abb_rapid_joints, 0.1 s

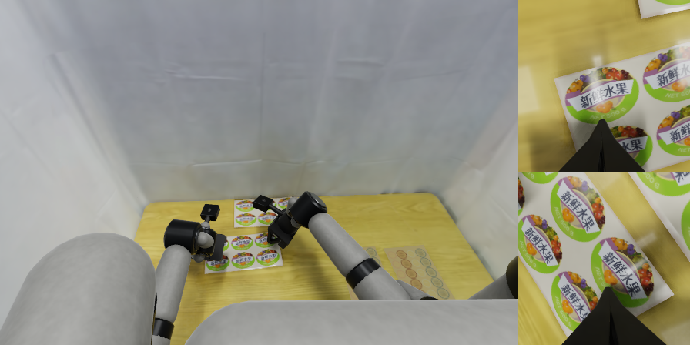R joints 4 3 -30 -95 -45 58 -66, 450 37 28, -1 47 -88, 83 -49 -27, 0. L joints 22 21 -2 -121 9 71 -7, 424 201 25, 37 -12 -92, -16 -98 6, 0. Torso joints 705. Base. Camera 63 64 704, 70 1 -71, 0 -100 -1
T_ROB_R: MoveAbsJ [4.0,2.9,-29.6,-95.1,-45.2,58.0,-66.1], vmax, fine, tool0;
T_ROB_R: g_MoveTo 0.0;
T_ROB_L: MoveAbsJ [21.6,21.1,-2.3,-121.3,8.8,71.0,-7.1], vmax, fine, tool0;
T_ROB_L: g_MoveTo 0.0;
Set_torso [705.1];
Set_base [0.0,0.0,0.0];

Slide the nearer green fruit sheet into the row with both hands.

T_ROB_R: MoveAbsJ [4.2,2.0,-28.9,-93.0,-45.1,56.2,-65.1], vmax, fine, tool0;
T_ROB_L: MoveAbsJ [21.4,21.0,-2.6,-119.2,8.4,69.1,-7.3], vmax, fine, tool0;
